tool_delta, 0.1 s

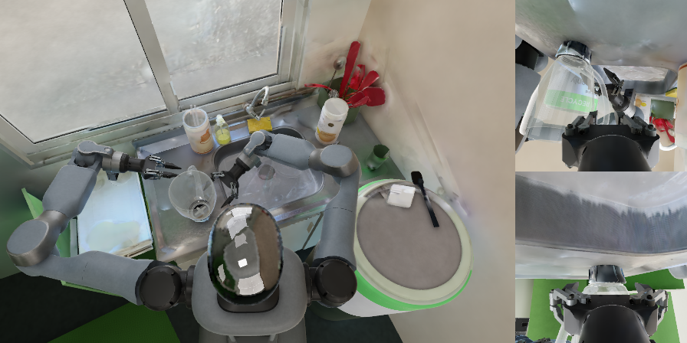R -172 1077 454, -66 36 -66, 69 -4 -72, 103. L -287 963 515, 96 28 -3, -2 17 98, 32. Camera 1119, 0 88 47, 100 -1 0

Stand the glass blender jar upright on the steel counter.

R507502495500501501501 L498500494501500500501
